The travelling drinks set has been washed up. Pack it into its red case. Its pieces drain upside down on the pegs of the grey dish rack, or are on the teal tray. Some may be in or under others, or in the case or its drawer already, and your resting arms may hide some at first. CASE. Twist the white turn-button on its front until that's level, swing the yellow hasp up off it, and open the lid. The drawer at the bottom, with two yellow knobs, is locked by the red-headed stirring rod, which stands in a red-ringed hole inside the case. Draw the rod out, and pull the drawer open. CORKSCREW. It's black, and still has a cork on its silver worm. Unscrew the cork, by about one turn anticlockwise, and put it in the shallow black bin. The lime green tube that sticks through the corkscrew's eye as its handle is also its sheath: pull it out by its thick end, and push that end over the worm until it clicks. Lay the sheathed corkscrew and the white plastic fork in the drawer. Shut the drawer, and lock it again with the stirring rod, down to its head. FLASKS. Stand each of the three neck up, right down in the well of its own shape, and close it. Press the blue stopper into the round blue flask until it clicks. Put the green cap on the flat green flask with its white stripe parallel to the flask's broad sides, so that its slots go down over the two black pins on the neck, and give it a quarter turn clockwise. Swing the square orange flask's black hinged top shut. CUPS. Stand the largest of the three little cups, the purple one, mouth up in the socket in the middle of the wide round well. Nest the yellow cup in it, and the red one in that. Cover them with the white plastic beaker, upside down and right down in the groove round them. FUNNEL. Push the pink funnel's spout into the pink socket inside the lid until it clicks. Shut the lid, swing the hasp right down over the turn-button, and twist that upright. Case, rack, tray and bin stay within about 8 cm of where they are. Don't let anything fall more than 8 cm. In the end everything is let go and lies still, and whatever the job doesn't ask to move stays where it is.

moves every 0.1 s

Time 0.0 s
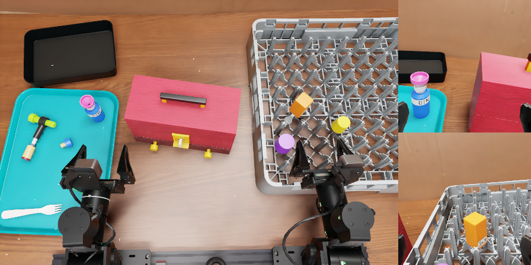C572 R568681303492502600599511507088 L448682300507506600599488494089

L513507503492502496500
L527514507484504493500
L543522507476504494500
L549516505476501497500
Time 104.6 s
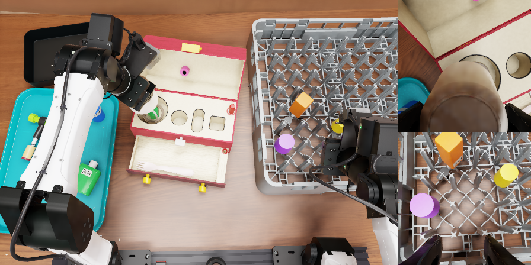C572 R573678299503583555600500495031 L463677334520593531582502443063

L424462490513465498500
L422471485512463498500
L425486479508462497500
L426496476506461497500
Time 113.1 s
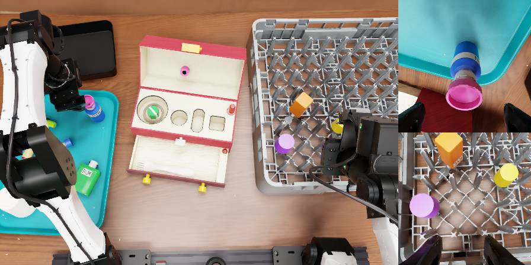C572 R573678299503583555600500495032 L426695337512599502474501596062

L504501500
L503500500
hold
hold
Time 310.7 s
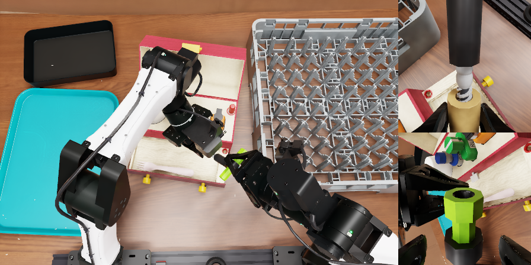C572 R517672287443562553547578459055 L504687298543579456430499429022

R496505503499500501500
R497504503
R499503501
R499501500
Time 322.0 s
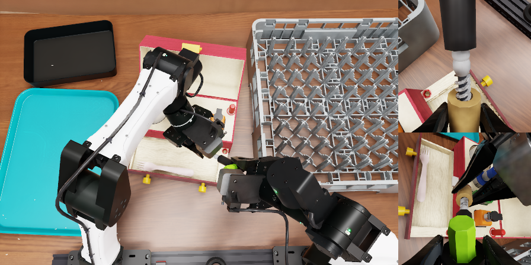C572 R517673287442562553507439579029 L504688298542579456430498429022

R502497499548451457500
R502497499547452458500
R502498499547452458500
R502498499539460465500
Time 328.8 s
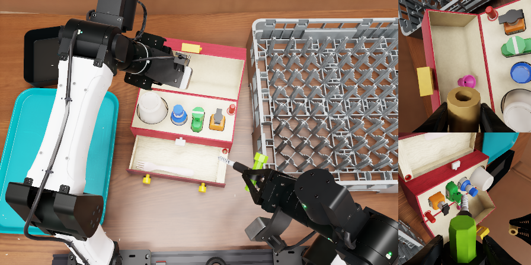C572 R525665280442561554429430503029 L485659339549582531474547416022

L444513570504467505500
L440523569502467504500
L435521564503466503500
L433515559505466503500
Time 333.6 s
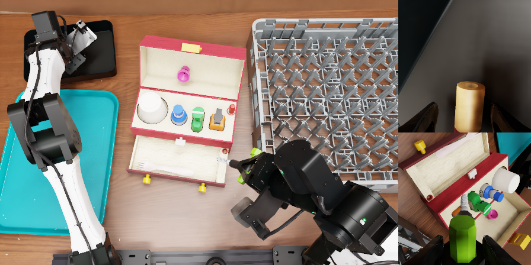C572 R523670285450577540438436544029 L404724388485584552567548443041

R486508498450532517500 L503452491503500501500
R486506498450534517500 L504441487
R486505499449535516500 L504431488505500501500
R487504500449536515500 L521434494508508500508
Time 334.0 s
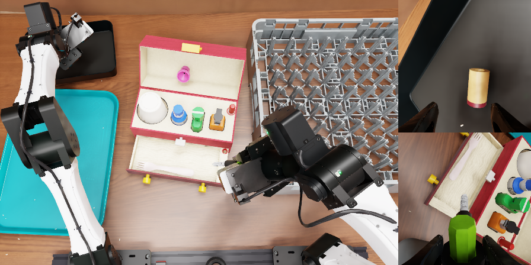C572 R520674288450585519470463588029 L405712385485583553567548443043

R486502500450537514500 L540445498508515499508
R486499502450537513500 L558447496509523498500
R487498503449538512500 L571444494511529498500
R488498507449538511500 L578437489514532498500
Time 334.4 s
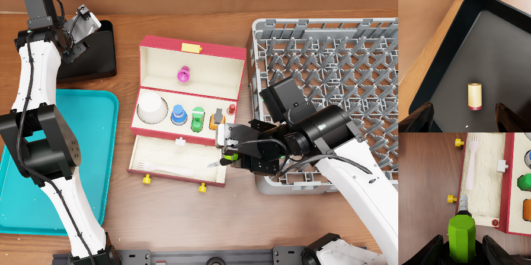C572 R518675292446584499511508599029 L418698384496579561558551436048

R488497508449538511500 L577431485516533499500
R489495511449538510500 L576434478516533499500
R489493512449538510500 L576440473516534499500
R490492515449538509500 L578449466515536499500
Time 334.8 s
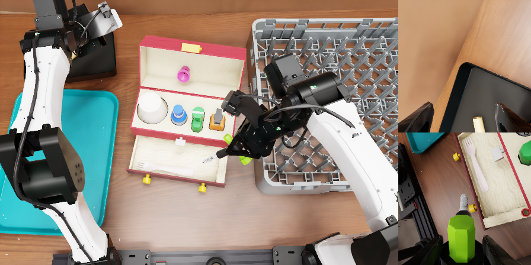C572 R517676298437576484545553572029 L439679379517569570538561431048

R491492517448537509500 L579455461515537499500
R493492520447537508500 L579460455515538499500
R495492522447536508500 L579462451516538499500
R496487519456530509500 L576465445517538499500
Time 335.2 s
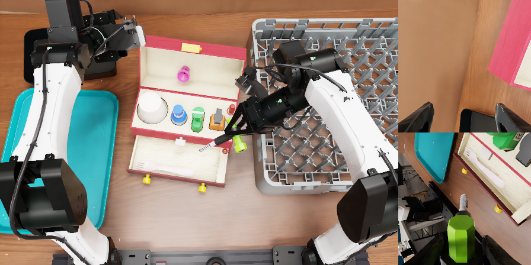C572 R517676307426563476561578517029 L460668367542559569516570431048

R496482516465525510500 L573466440518538498500
R495482507477516509500 L569469434518538498500
R494486501486509507500 L566471431519538497500
R494492497491504505500 L561477425519538497500
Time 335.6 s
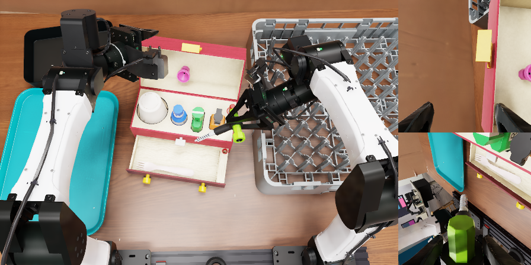C572 R517673311419555478558581492029 L480659350566546559495581442048

R495494497493502504500 L557484421518538496500
R496495497494501504500 L552494417516538495500
R496496497495501504500 L549502416515538494500
R496497498497501503500 L543510413514537493500
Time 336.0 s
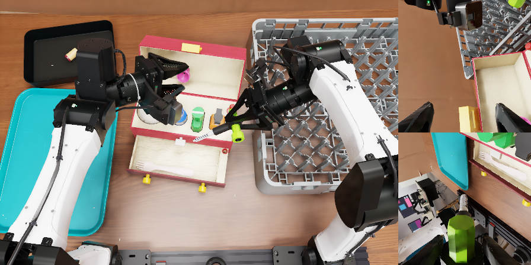C572 R517672310418552477556582488029 L495658327585536538481589458048

R497498498498500502500 L537514412513536492500
R499500498 L531515417511533492500
L527513423511530491500
L526516451506520494500
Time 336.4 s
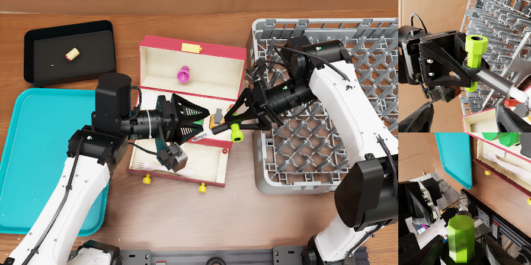C572 R516672310417550476554583486029 L505663306595527514478594473048

L526520474500511497500
L517517488497505499500
L508517491494502500500
L502513492495501500500
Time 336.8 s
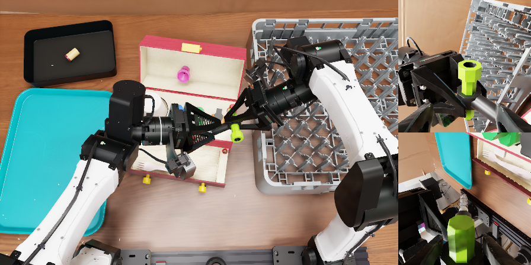C572 R516672310417550476554583486029 L509665303596525509478595476048

L502510491497501500500
L502511491497502500500
L501511491497502500500
L501507493
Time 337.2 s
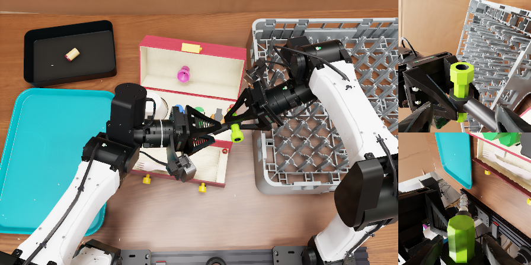C572 R516672310417550476554583487029 L510667302596525508478594474048

L501502495
L501499496
L500499497
L500498498
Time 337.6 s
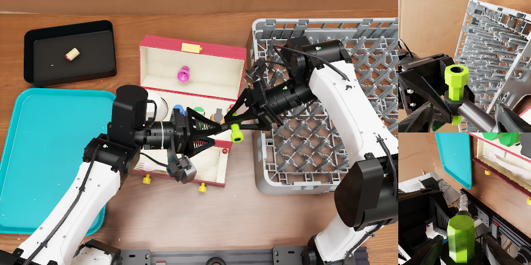C572 R516672310417550476554583487029 L510668301596525508477594473048

L500498498
L500497498
L500498499
L500498499
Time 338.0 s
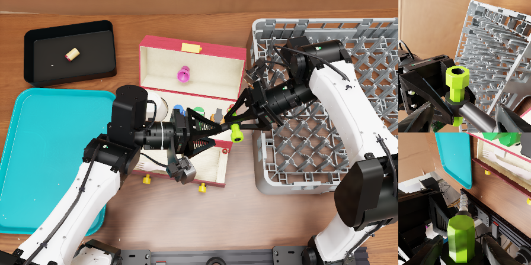C572 R516672310417550476554583487029 L510668301597525507478594474048

hold
hold
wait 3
L503499500
L506499499501500500500
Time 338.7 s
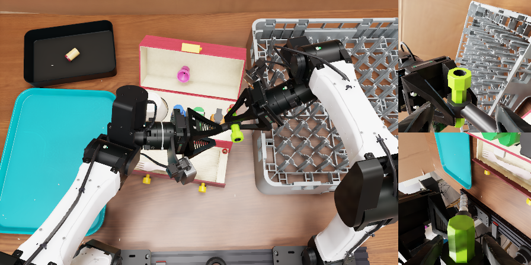C572 R516672310417551476554583487029 L511667301597524507478594475048

L507499499501501499500
L506500500
L506501501
L507502501499499500500
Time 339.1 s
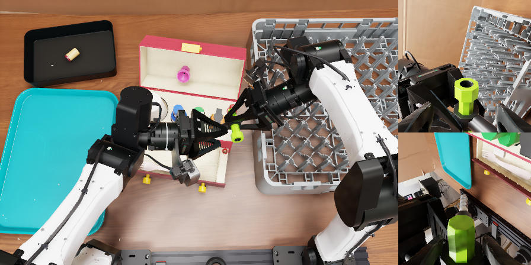C572 R516672310417551476555583487029 L513665299597522505480595477048

L507503502
L507504503499499501500
L507505504
L507506506
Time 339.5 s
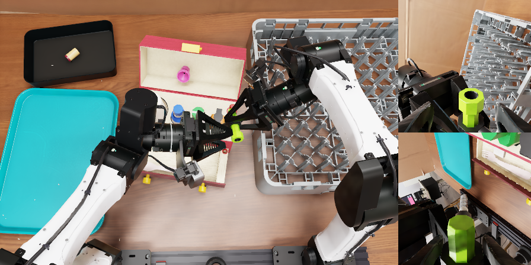C572 R516672310417551476555583487029 L515665298598521503480596479048

L508507507499497501500
L508508508498497502500
L508511507497497502500
L508511508497497502500
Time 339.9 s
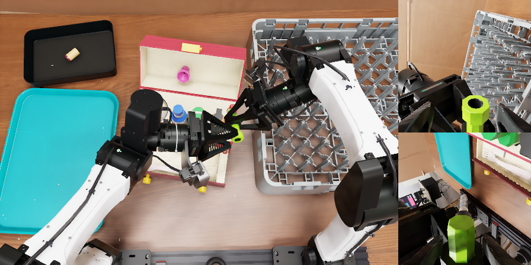C572 R516672310417551476555583487029 L518664298598520503481596480048

L507511508497497502500
L507512508496497503500
L508511508497497503500
L508510508498497502500
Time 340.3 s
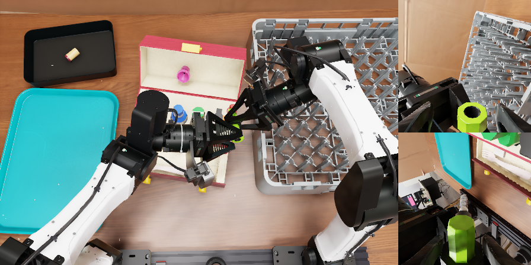C572 R516672310417551476555583487029 L520666298598521502480596479048

L506507509499496502500
L503507509498496502500
L501508508498497502500
L501508508498497502500
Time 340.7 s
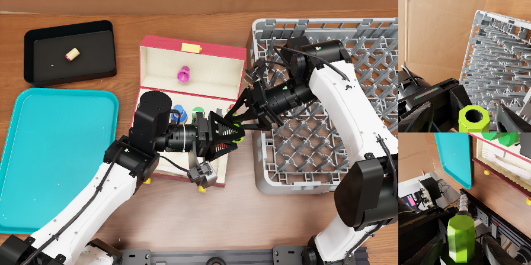C572 R516672310417551476555583487029 L521666298598521503481596479048

L501508508498497502500
L501507508498497502500
L501505506
L500502504
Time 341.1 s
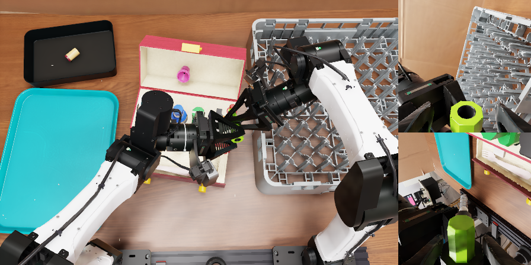C572 R516672310417551476555583487029 L521668300597522505479595477048

L500500503
hold
hold
L500498501
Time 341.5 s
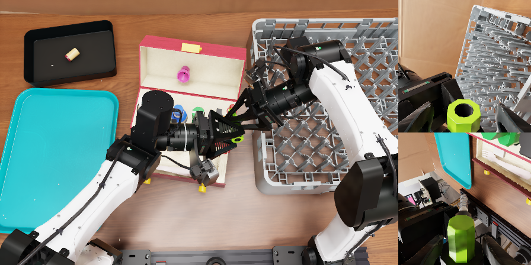C572 R516672310417551476555583487029 L521668300597523505479595476048

L500497500
L500497500
L500497500
L500497501
L500497500
L500497500
L500497500
L500497500
L501498500
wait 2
L500499500500500500469
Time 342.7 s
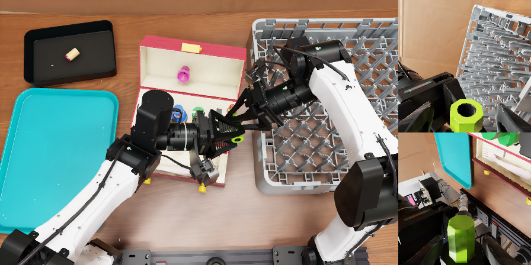C572 R516672310417551476555583487029 L522668300597523505479595476041

L500499500500500500469
L500500500500500500485
L500499500501500500494
L500499500501500500494
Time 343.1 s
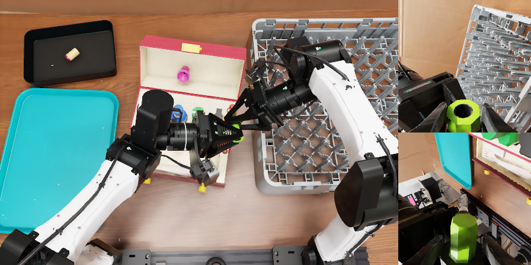C572 R516672310417551476554583486029 L522668300597523505479595476024

L500499500501500500494
L500499500501500500504
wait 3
L499497497
L499496493501500499500
L499494490502500499500
L498493488
L498495485
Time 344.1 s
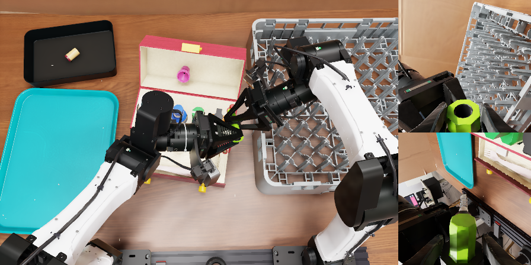C572 R516671310416549476553583485029 L521667300597524508479595477024

L499498481
R501502500 L499499482500503498500
R501502500 L499499482499503499500
R502502500 L499499482
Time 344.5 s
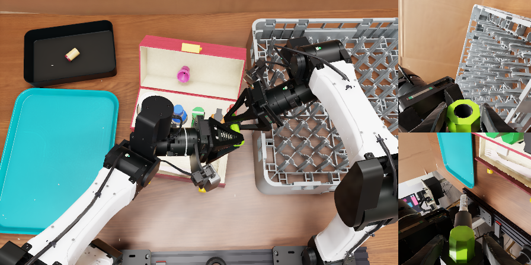C572 R516671310416549476553583485029 L522667297597523507479595477024

R502502500 L499499480
L499499479
L499499480
L499499480
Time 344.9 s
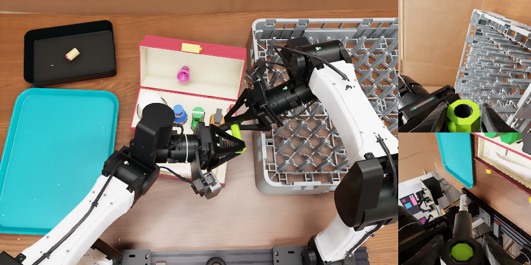C572 R516671310417550476554583485029 L522666293597523507479595477024

L499500480
L499500481
L498501486
L498501488
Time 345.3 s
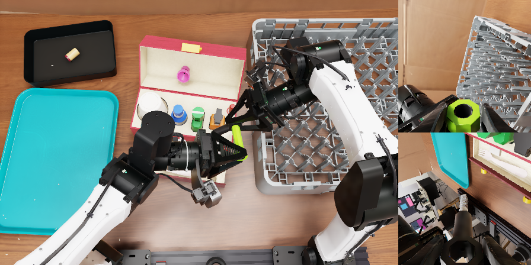C572 R517673310419553475557581486029 L522663289597522505480596479024

R498497501 L498505489
R497495501500501504500 L499509490497499501500
R497495501500501504500 L500511492496499502500
R497495500499501504500 L502512493495499502500
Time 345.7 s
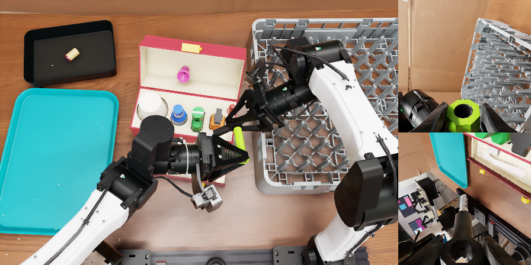C572 R517673309419553475557581486029 L523661287598521505481596481024

R497495500500501503500 L501512495496499502500
R497496500 L500512496496499502500
R498497500 L498512497496499502500
R499497500 L498512497496499501500
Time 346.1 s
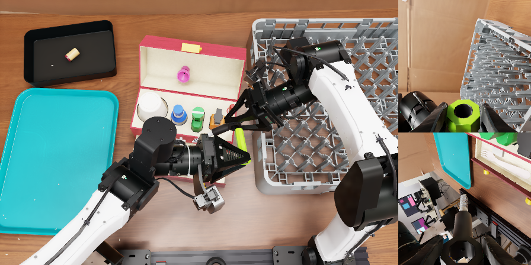C572 R516672310417551476555583486029 L524662286598521505480596481024

R500498500 L498512497496499501500
L498512497496499502500
L499510497497499501500
L499506498
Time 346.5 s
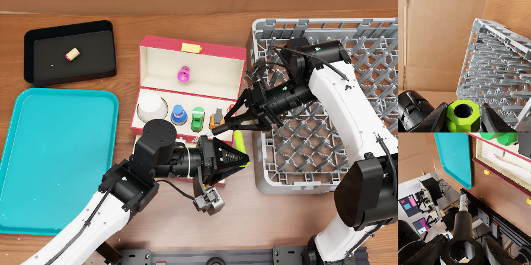C572 R516672310417550476555583485029 L523664286597522506480595478024

L499504499
hold
hold
hold
